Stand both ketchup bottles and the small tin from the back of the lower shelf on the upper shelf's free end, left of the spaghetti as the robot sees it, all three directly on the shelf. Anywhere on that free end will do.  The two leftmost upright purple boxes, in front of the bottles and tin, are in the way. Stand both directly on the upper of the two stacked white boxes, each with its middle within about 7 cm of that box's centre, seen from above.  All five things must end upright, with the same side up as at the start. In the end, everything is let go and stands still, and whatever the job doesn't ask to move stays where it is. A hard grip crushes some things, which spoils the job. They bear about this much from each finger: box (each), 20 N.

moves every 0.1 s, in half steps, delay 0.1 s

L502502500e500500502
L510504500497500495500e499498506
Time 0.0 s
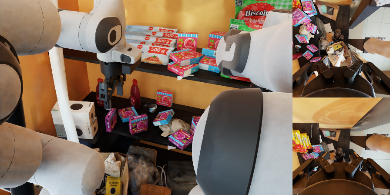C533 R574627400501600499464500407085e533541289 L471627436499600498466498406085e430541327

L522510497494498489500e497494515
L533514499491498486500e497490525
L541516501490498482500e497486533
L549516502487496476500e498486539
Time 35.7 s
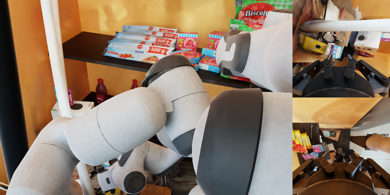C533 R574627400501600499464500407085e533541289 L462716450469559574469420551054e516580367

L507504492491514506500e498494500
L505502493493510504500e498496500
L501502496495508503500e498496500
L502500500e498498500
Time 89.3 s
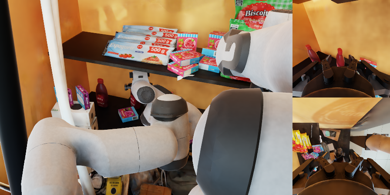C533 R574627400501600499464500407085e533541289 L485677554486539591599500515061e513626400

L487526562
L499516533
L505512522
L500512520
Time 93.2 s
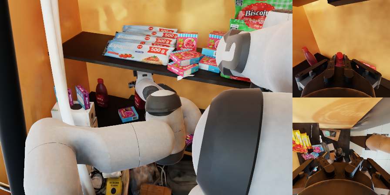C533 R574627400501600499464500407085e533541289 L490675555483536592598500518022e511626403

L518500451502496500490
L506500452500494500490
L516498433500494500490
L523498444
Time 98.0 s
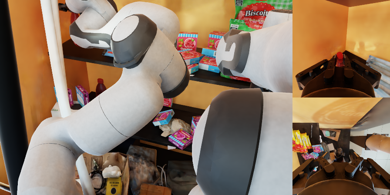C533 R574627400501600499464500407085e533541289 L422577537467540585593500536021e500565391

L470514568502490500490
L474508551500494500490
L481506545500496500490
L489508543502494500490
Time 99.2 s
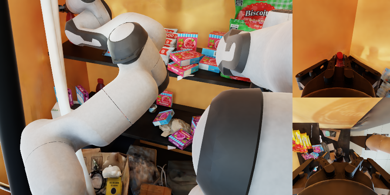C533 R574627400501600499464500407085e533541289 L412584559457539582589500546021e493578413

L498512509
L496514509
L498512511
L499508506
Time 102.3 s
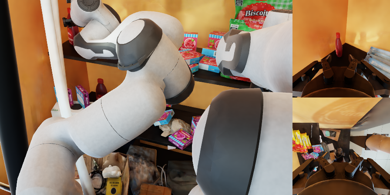C533 R574627400501600499464500407085e533541289 L427594530470550581594500534062e503566385

L517522466493508497500
L518536461491510498500
L523546444491512496500
L518524461496508499500
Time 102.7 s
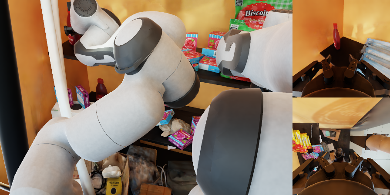C533 R574627400501600499464500407085e533541289 L431600523475555580596500529062e503563378

L514528468496508499500
L512542469493510497500
L517556453491512496500
L514532468494506499500
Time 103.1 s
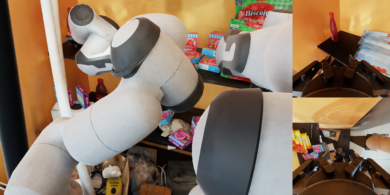C533 R574627400501600499464500407085e533541289 L435610514483560578598500521062e503561371

L509534477496506499500
L506550480494508499500e491490496
L506568470491508498500
L504538481496504499500
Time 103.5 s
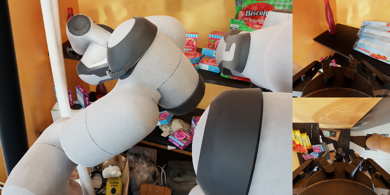C533 R574627400501600499464500407085e533541289 L436619509487564576599500517062e502560368

L507538492500504500500
L508556498
L507578496498504500500
L502544500
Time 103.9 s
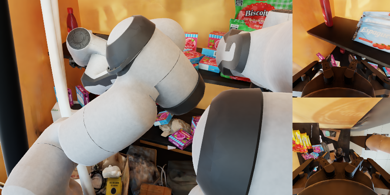C533 R574627400501600499464500407085e533541289 L438633507489566575599500514062e503560370

L506536509
L516548515504498501500
L520572518506498501500
L511546514505498503500
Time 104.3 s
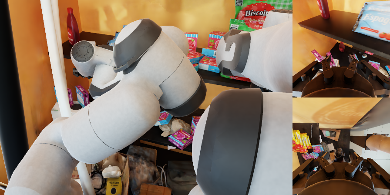C533 R574627400501600499464500407085e533541289 L441643508489564576599500514062e506565374

L514536517506498501500
L521542522508496500500
L526564527509496502500
L516546519505496503500
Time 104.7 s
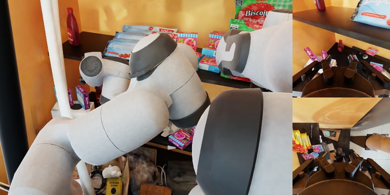C533 R574627400501600499464500407085e533541289 L445651511488561578599500516062e511574377

L517534523509496502500
L520538528511494502500e525568513
L528562533511494504500
L517546523507494503500
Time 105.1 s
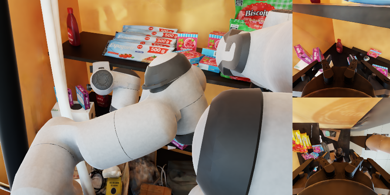C533 R574627400501600499464500407085e533541289 L450663517484556581598500519062e517589381

L513530530508496500500
L511530543510496500500
L513554552511494504500e510610527
L507544533507494505500e509596512
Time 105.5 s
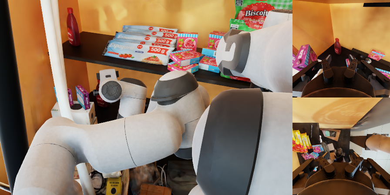C533 R574627400501600499464500407085e533541289 L453671524481551584597500522062e519603384

L500524539507496503500
L493512553508496500500
L484522575511494502500
L484526550507496503500
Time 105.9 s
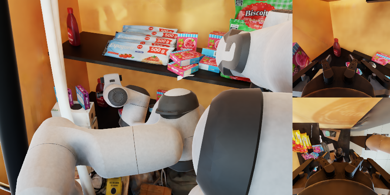C533 R574627400501600499464500407085e533541289 L453675532478547586597500525062e519616389

L485514542505498503500
L482494547
L469496566506498501500
L468506552e471526547
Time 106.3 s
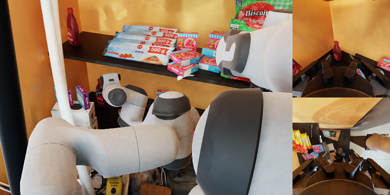C533 R574627400501600499464500407085e533541289 L448677544476543587596500526062e514623398

L479502535
L489494525
L484490528502498502500
L479496527
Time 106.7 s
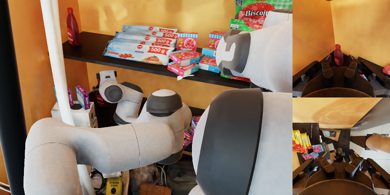C533 R574627400501600499464500407085e533541289 L444676550475542588596500527062e510626405

L486500521
L493498514
L490498512
L491500514
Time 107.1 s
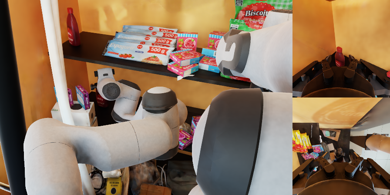C533 R574627400501600499464500407085e533541289 L442676553475541588596500527062e508626409

L491498514e487492517
L491498514e487490517
L494498510
L499502504
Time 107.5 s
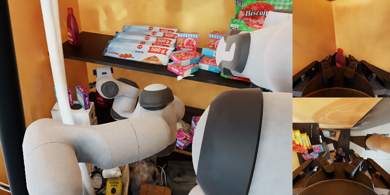C533 R574627400501600499464500407085e533541289 L440675556475541588596500527062e506625411

hold
hold
hold
hold
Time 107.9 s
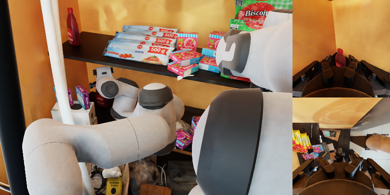C533 R574627400501600499464500407085e533541289 L440676556475541587596500527062e505625412

L492510522
L487522546
L480530560
L481528553
L494514530
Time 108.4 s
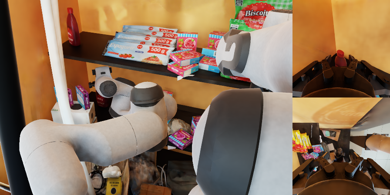C533 R574627400501600499464500407085e533541289 L437680564475541588596500527062e499627418

L498510521
L496512521
L494510518e476498522
L496504509500498500460e485492514
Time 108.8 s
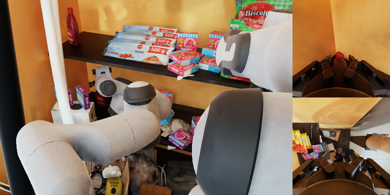C533 R574627400501600499464500407085e533541289 L435683570475541587596501527062e493629423

L504498499500498500460
L506500499500500500460
L500504498500500500460
L496502501500500500469
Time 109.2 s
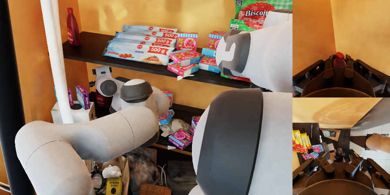C533 R574627400501600499464500407085e533541289 L436683570474541587596500528032e492628424

L500500500500500500477
L502500500500500500481
L502500500500500500482
L502500500500500500482
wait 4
L500474500
L500446500
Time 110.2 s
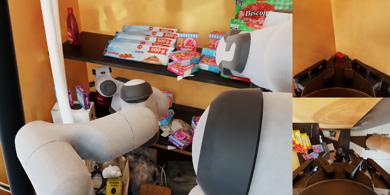C533 R574627400501600499464500407085e533541289 L436682570474541587596501528028e492627424

L498452500
L498478500
L497508497
L498504498
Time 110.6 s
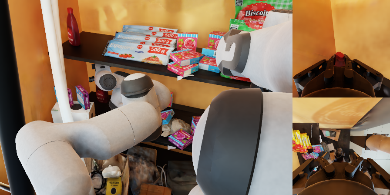C533 R574627400501600499464500407085e533541289 L436676570474542587596500528028e494623424

L498488502
L498490502
hold
hold
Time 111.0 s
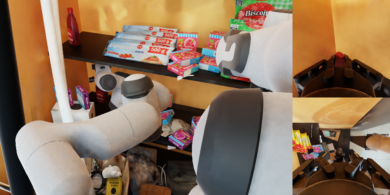C533 R574627400501600499464500407085e533541289 L436676570474541587596500528028e494623424

hold
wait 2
L509500474502498500490
L519504445502494500490
L520504451
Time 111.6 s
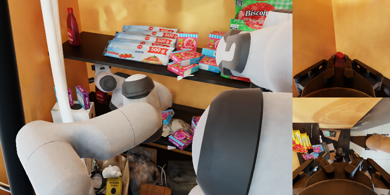C533 R574627400501600499464500407085e533541289 L437676565472540587595500530028e496623421

L520504453500496502490
L508502451500494500490
L512504432500492500490
L524504448e538512451
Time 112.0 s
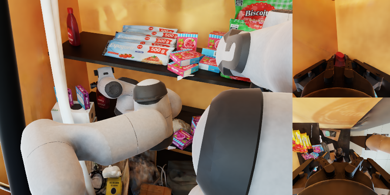C533 R574627400501600499464500407085e533541289 L440677554468540586594500534028e504623413

L520500449498496498490e535508452
L507500445
L511502430496496499490
L519502447
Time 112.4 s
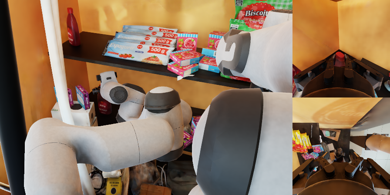C533 R574627400501600499464500407085e533541289 L444678542466542584593500537028e511622403

L518498449493498497490
L504496444489498496490
L509496427485498495490
L515494446491500496490e519466457
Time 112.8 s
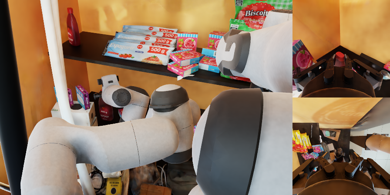C533 R574627400501600499464500407085e533541289 L446677530466548581592500538028e516615395

L510490451489504494490e516460460
L500488445482506494490
L499476429477506491490
L508476451487504495490
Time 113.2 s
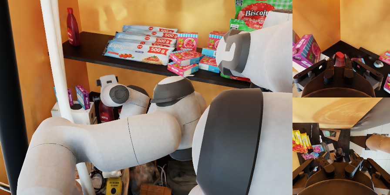C533 R574627400501600499464500407085e533541289 L448675518471559576593500536028e518601388

L502452454489510496490
L494430444485516497490
L491396439484522493490
L490380453491524496490e451374433
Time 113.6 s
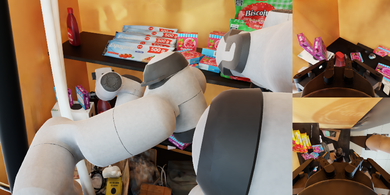C533 R574627400501600499464500407085e533541289 L447664509478565573596501528028e514583381

L487386476498522500490e460420439
L489394478500520500490
L488390482502516498490
L481384486504512499490
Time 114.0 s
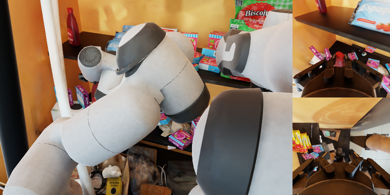C533 R574627400501600499464500407085e533541289 L444640504490566574599500513028e505563369

L480384492508504500490
L486390493511500502490
L481388498513492503490e513514458
L473386500515486503490e522524471
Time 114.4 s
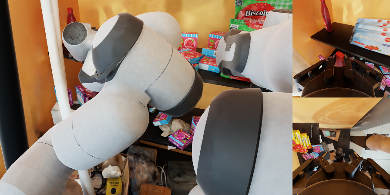C533 R574627400501600499464500407085e533541289 L438613503490559580599500513028e499556359

L473388506519480504490
L474390512521476504490
L474394532522474506490
L478398550520474506490
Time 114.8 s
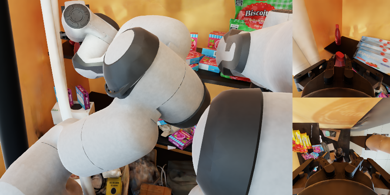C533 R574627400501600499464500407085e533541289 L432592504476548584596500527028e503560357

L490428566514482507490
L502458567507488505490
L506470566505492503490
L503472544505494503490
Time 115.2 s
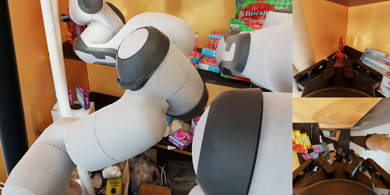C533 R574627400501600499464500407085e533541289 L430579518464539585592500539028e506564369

L509486549
L517500558
L521496577
L510492557
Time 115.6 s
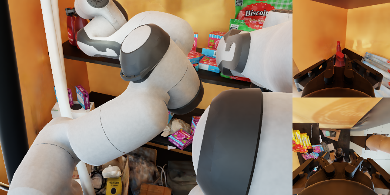C533 R574627400501600499464500407085e533541289 L432577529463538585592500540028e506566378

L509500551498502500490
L519508557
L524508575
L511502553500500500490
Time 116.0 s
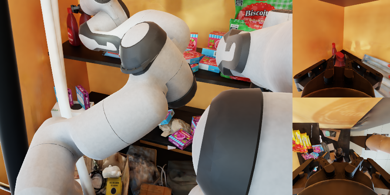C533 R574627400501600499464500407085e533541289 L435579541465539585592500539028e504569388

L513506548498502500490
L517508550
L517512558500502500490
L506508536
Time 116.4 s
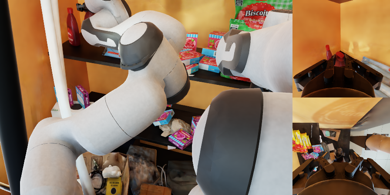C533 R574627400501600499464500407085e533541289 L437580550466540585593500537028e503572395

L507508523
L515508521500502500490
L512514526
L504510526498500500490
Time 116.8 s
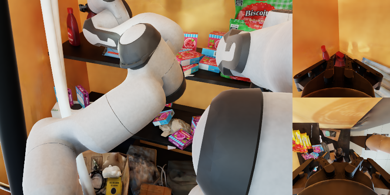C533 R574627400501600499464500407085e533541289 L438583555467541585593500537028e501574400

L504504518
L507506513
L506512509
L504516509
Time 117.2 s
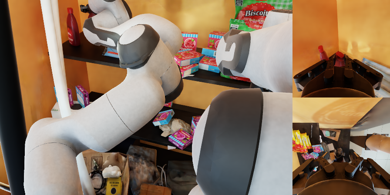C533 R574627400501600499464500407085e533541289 L438585558467542585593500536028e501576403

L504512509
L504506509
L505502505
L503500503
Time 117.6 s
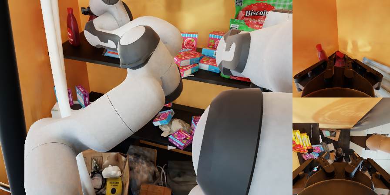C533 R574627400501600499464500407085e533541289 L439587559467541585593501536028e501577404

hold
hold
L503500503
hold
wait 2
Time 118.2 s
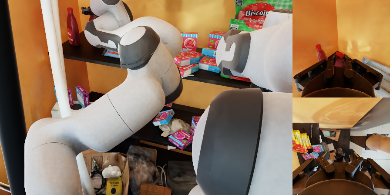C533 R574627400501600499464500407085e533541289 L439587559466541585593501537028e501577404

hold
hold
L500500500500502500534
L500500498500502500534
L502500498500502500534
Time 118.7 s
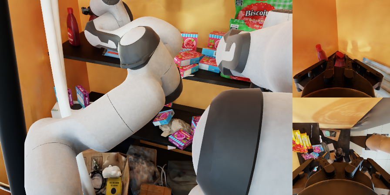C533 R574627400501600499464500407085e533541289 L439586559467540585593501536036e501577404

L502506498498500498525
L502506498500500498517
L500502498500500500509
L508492478
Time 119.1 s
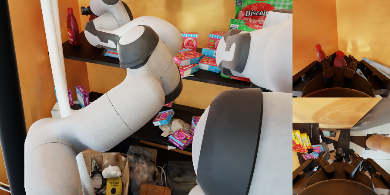C533 R574627400501600499464500407085e533541289 L439586559467541585593500536062e501576402

L517482457
L521482434498502498500
L517490427495502497500
L507498437493500497500
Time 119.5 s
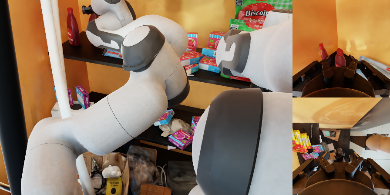C533 R574627400501600499464500407085e533541289 L442583548468542585594500535062e504573394

L498516443491502498500
L490536445489504496500
L483544440489506496500
L492522461493504497500
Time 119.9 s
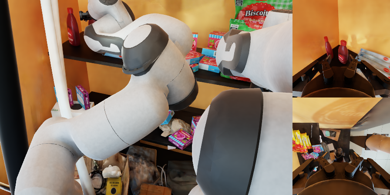C533 R574627400501600499464500407085e533541289 L441589536471548582594501533062e505569384

L494524462493504495500
L489536457489504496500
L481548443487506495500
L492524461493504497500
